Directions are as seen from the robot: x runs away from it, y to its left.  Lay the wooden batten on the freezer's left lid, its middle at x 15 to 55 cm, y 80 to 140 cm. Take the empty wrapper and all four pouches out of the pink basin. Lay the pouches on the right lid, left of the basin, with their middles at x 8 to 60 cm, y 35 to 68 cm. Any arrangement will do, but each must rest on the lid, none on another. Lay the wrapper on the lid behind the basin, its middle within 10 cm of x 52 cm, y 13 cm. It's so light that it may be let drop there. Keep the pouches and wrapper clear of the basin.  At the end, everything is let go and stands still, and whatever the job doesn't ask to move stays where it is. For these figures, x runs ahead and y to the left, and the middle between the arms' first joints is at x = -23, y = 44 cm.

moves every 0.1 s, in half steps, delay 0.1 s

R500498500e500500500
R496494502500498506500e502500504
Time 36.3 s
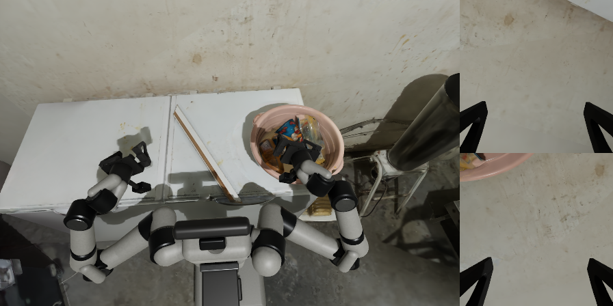C561 R542664357494537593405469506089e585711274 L415661349496535594408534483089e383712267

R494490506499494512500e502498508
R489484509499490520500e503498512
R485476513498488526500e505496516
R483468513498486532500e505494520
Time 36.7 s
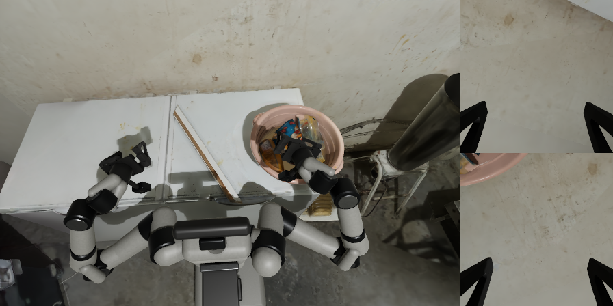C561 R541662359487538592408461503089e585710276 L415661349496535594408534483089e383712267

R483462515498484536500e507494524
R483456519496482542500e506492528
R485448521495480546500e508490531
R488440525495480550500e508488533
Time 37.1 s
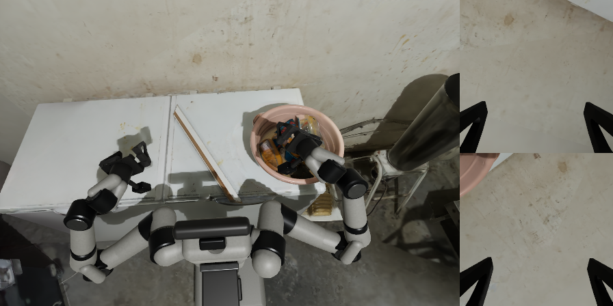C561 R539656363467534588422437496089e586709280 L415661349496535594408534483089e383712267

R492436528495482552500e508486535
R498434532493482556500e508484535
R504430536491482558500e508482537
R511430547486484561500e506478540
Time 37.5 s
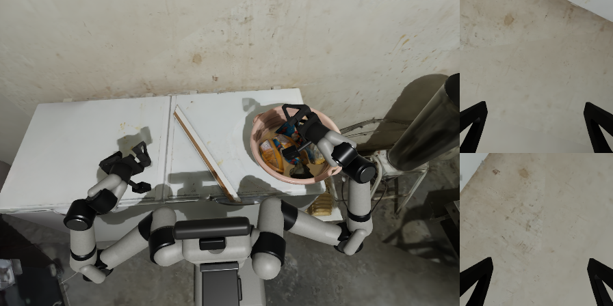C561 R538644369445522581452412492089e588707287 L415661349496535594408534483089e383712267

R515428553486486561500e506476540
R523432559484488561500e506474540
R530438568480492563500e504472540
R534448576476494563500e502470538
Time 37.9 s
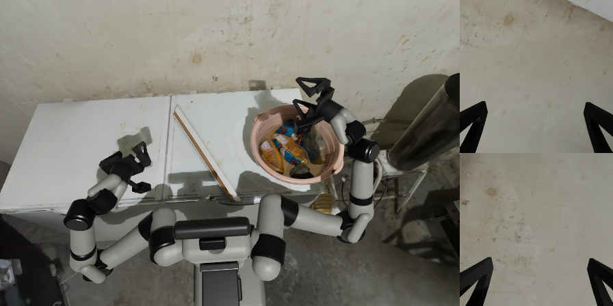C561 R543632382432504574496400502089e589703294 L415661349496535594408534483089e383712267

R535462584474496561500e502468536
R539476592471500558500e500466536
R540492599467504556500e500464534
R536506598463508552500e498462532
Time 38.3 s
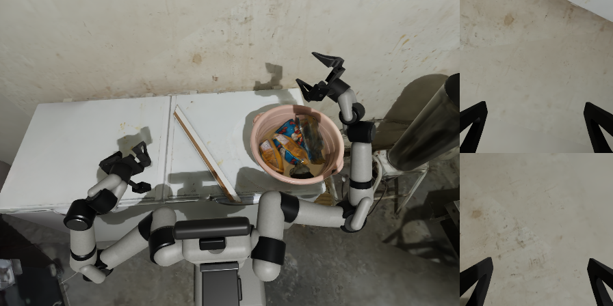C561 R551628401433490574538411523089e589697302 L415661349496535594408534483089e383712267

R534524598461512548500e496460528
R530542596457514544500e496460526
R529562592456516539500e495460524
R525576580454520533500e495460520
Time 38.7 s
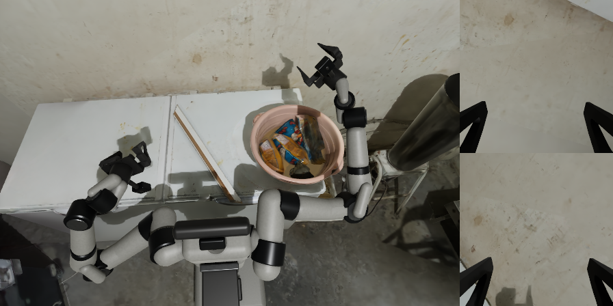C561 R558637422443493582568440542089e588690307 L415661349496535594408534483089e383712267

R524590568450522527500e493460516
R523600553451522523500e493458514
R522606537451522519500e491460512
R523614521449524513500e492460508
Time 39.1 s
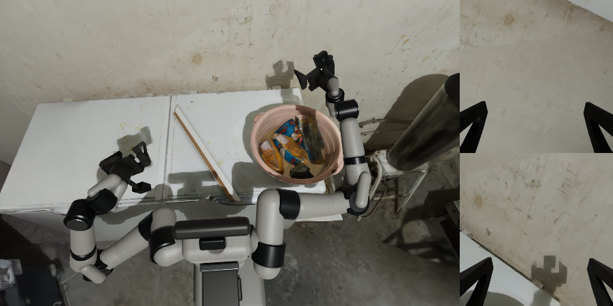C561 R564660436455515588584472547089e587682311 L415661349496535594408534483089e383712267

R524616505449524507500e492462506
R525612489450524503500e492462504
R528606474452524501500e492464500
R528600462454522497500e492466498
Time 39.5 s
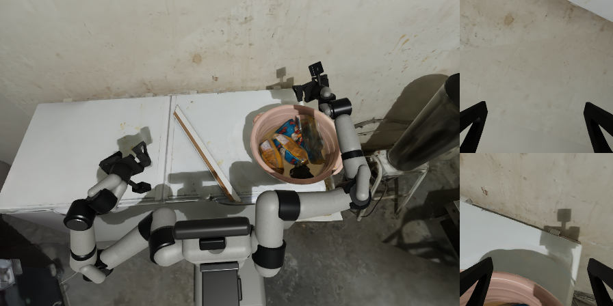C561 R569687436469546583592493539089e585676312 L415661349496535594408534483089e383712267

R531594450456520495500e492468496
R533586442458520494500e492470494
R534576436460518492500e492472494
R534566434463516490500e492474494
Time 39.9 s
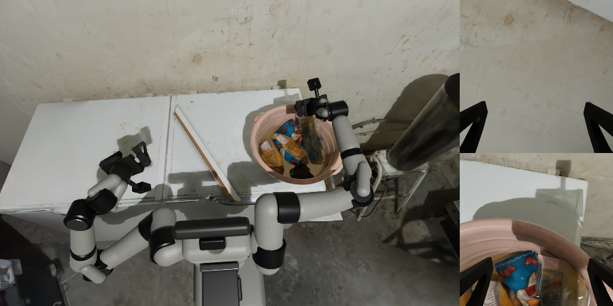C561 R575709426481572567597501526089e584670311 L415661349496535594408534483089e383712267

R534556434465516490500e492476494
R532546436469514490500e494478494
R526534441474510492500e494482492
R521528445476508493500e496484492
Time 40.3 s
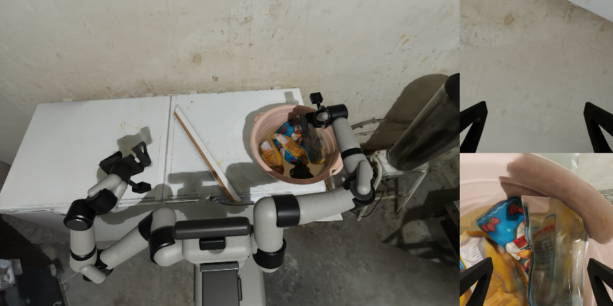C561 R581721412492587548599500516089e582666310 L415661349496535594408534483089e383712267

R523524451480508493500e496488494
R518516461484508493500e498490494
R512510471488506495500e498492496
R507504482494502498500e498494496
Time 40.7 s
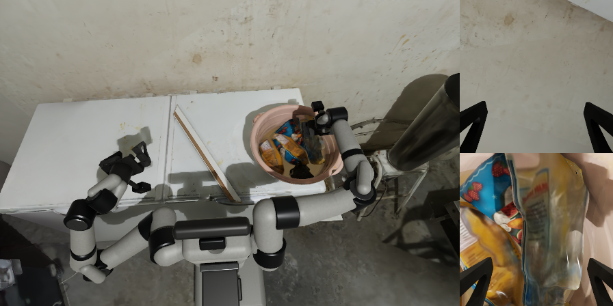C561 R585726403498593537599497511089e582664309 L415661349496535594408534483089e383712267

R500500494e500496498
hold
hold
hold
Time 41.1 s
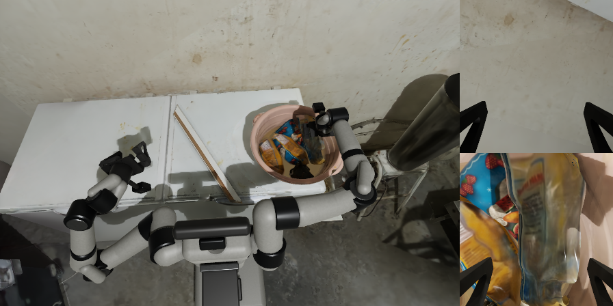C561 R586727402500594535599497510089e582663308 L415661349496535594408534483089e383712267

hold
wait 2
R510520503 L513526517490498499500
R517540509 L524552533482496499500
R523554511 L541588555468496500500
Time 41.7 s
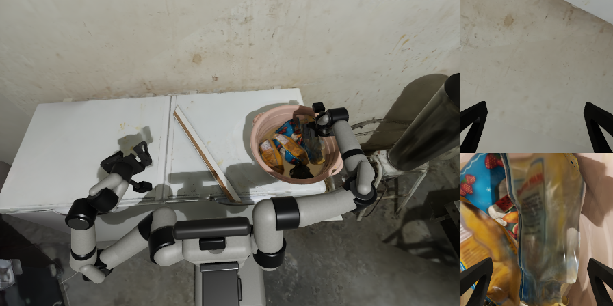C561 R587728402500594535599496510089e582664309 L417663350495538593408535481089e382711267

R521556511 L544602565464494500500
R505546514 L550610567460492500500e477430515
R499538516 L550610565460492500500e476418529
R489528515 L554610567460496500500
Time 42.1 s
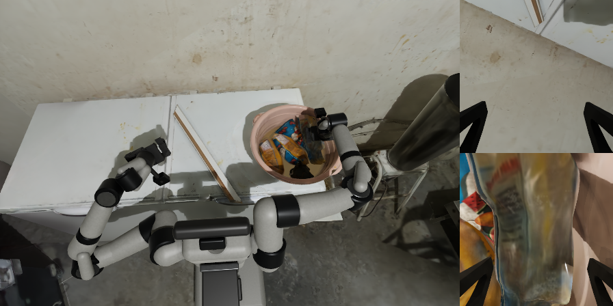C561 R591738403501594534599496509089e582668311 L425683363491559580410530468089e379702270

R483522511 L554610567462496500500
R487522511500496500500 L554608565462496500500
R493526512 L554604565462496500500
R497534512500494500500 L552604567462496500500
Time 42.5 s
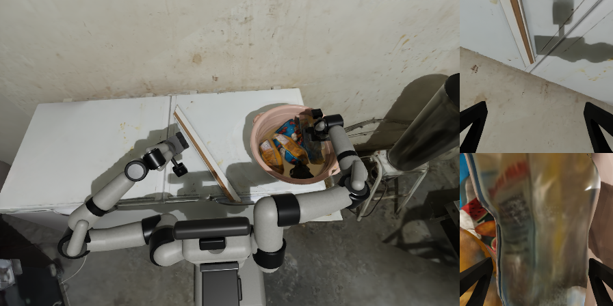C561 R589742405500594534599496511089e582670313 L435704376489579561412521457089e377685285

R497534514502492502500 L554606565462496500500e543434621
R497520510 L554608565462494500500e559442624
R498508506 L556612563460494500500
R498500506 L556614561460496500500
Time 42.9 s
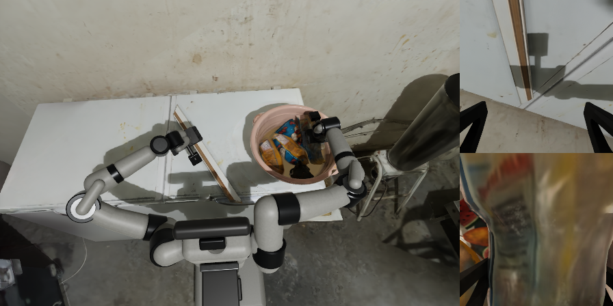C561 R589747406499594534599496514089e581673315 L445724390488592538415510449089e386672307

R498498506 L558608562462496500500
R498498506 L536572532476498501500e570484570
R498498506 L518534505492502502500e531484526
R500500504 L506500496
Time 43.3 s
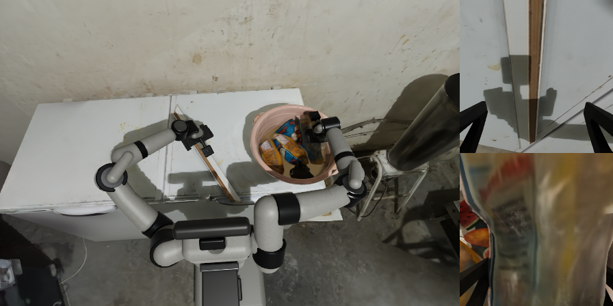C561 R589747407498594534599496514089e581673315 L452742400487598518417499444089e400668326

L504492504
L502496502
hold
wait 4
R500500500500500500460 L501536516500502500487
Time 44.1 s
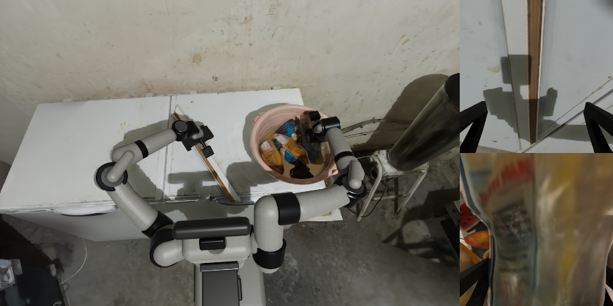C561 R589747407498594535599496514089e581673315 L453741400487597518417499445089e401667326

R500500500498500500460 L500570532500502500487
R502498500498500498460 L498596532496502500493
R504498498500500498460 L493608520494502502500e538530538
R504500496500502498460 L495584514e532518530
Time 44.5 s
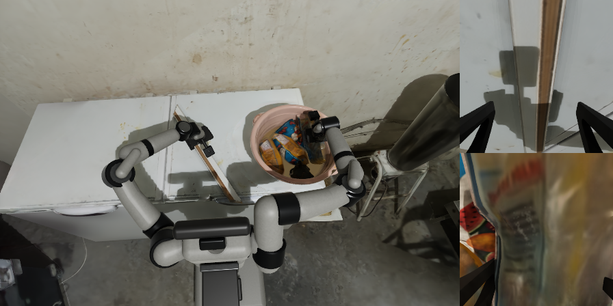C561 R589747408498594535599497515076e581674315 L453753406488597520416501446075e404671331

L495562510
L497542510
L494540508
L492532500
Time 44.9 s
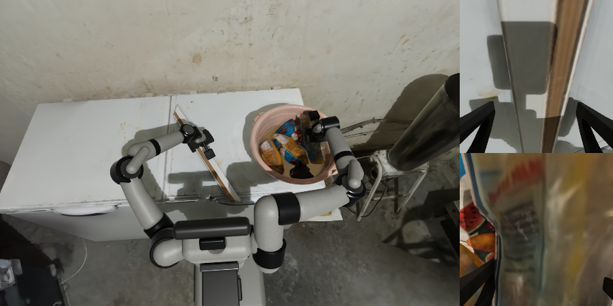C561 R589747408498594535599497515076e581674315 L453763409488597520415501447075e409674334

L494518498
L498508498
L498506500
L498506498
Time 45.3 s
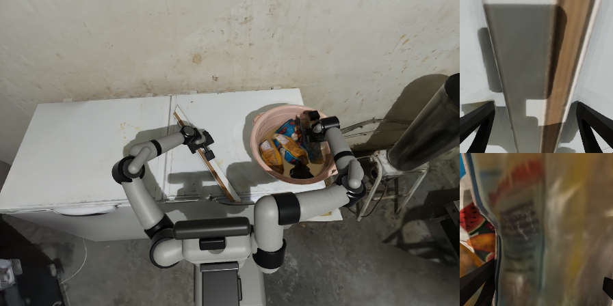C561 R589747408498594535599496514076e581674315 L452765408488597519415500447075e409676335

L496506498
L496504498
hold
hold
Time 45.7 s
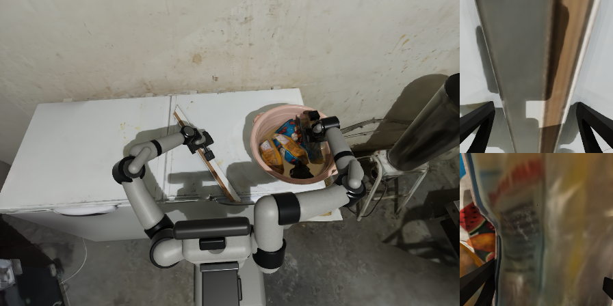C561 R589747408498594535599496514076e581673315 L452766408488597519415500447075e409676335

hold
R496464508 L500500500500500500460
R491428517 L500500500500500500460
R482388535510486499490 L500500500500500500460
R473366548522472497490 L500500498500500500472
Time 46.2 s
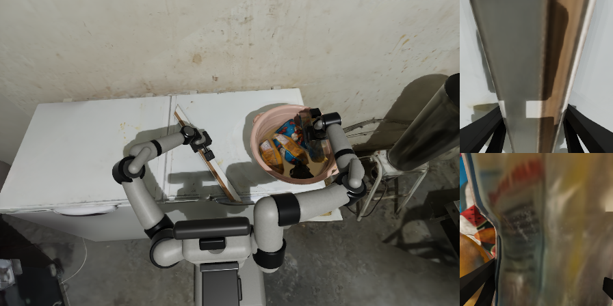C561 R589740408499594534599496515076e580671315 L452766408488597519415500447049e409676335

R467368554526464494490 L486466497500500500472
R471374558531460492490 L470432498500502500472e481454479
R464390568531458492490 L422424497500504500490e456452461
R456406574531456492490 L381426507506504500490
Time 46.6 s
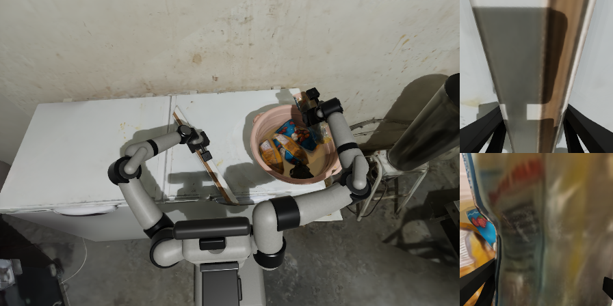C561 R582715419492587549592487538076e579664314 L448761406488598517414498449049e406673332

R447432585531456490490 L356456501504504500490
R439454591529456492490 L356480493502506498490
R434480598526458494490 L362484494504506496490
R430498606524462493490 L356478501506504496490
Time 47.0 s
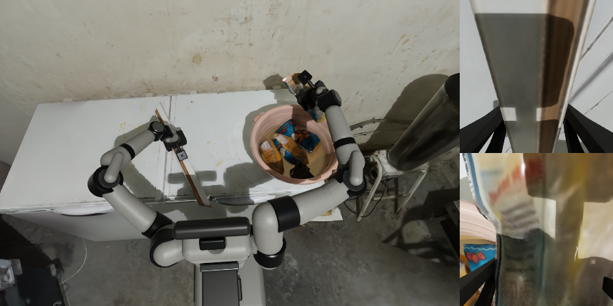C561 R573701437482575564575469558076e576665319 L420757404488598517411497454049e395671323

R424528606522460493490 L354476503506504498490e472498470
R418544605524456493490 L358480500506504498490e483498481
R435582582512474497490 L366488498504506500490
R446616559500492502490 L372498502506506498490
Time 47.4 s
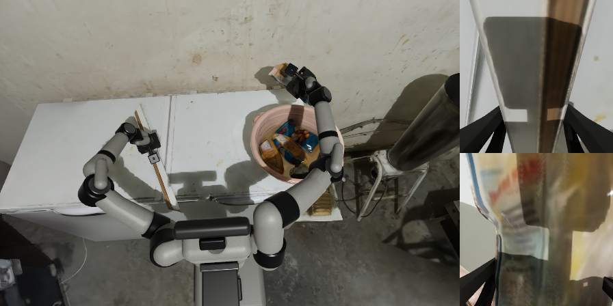C561 R562703458469563571557453567076e567675333 L390756401489598518410498457049e389673317

R460582532496496502490 L410526503504504498490
R474542506494496504490 L444550499500504500490
R488514497 L482556497e516512527
R498500500 L492544502e519500525
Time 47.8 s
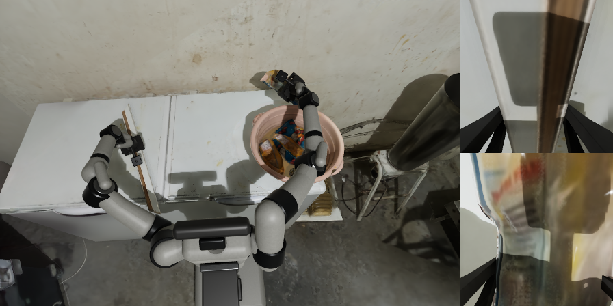C561 R556717464466564569556454569076e559681340 L373763401491598519408499460049e388679319

L499510514
L500500500500500500490
R500500500 L500500500
L504490500
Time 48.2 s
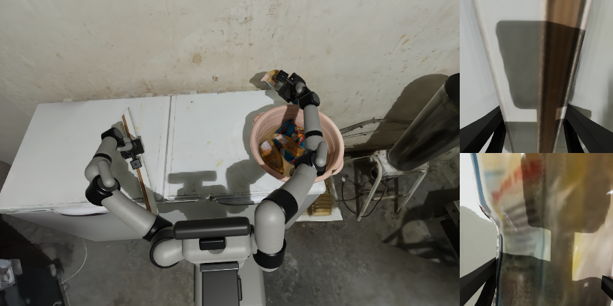C561 R557717463466564569556454570076e559681340 L371766399490598518408498460049e389680320

L506488504
L506490502
L504492504
L504492504
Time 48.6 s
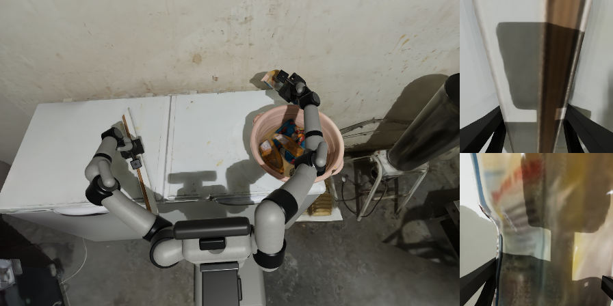C561 R557717463467564569556455570076e559681340 L371766399491598517408498460049e390680320

L504492504
L504492504
L504492504
L502494504
L500496504
L500496504
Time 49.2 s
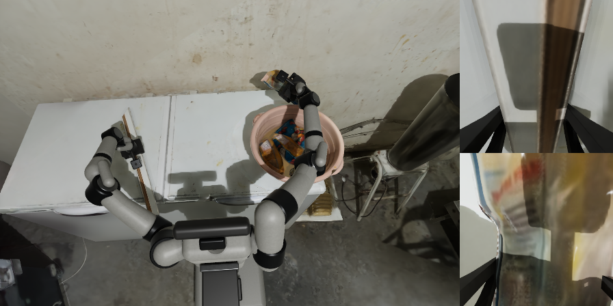C561 R557717463466564569555455570076e559681340 L372765399491598517408498460049e389680320

hold
R500500500500500500515 L500498502502500500532
R500500500500500500515 L500498502502500500532
R500500500500500500514 L498500500500500500528
L500506496500500500508
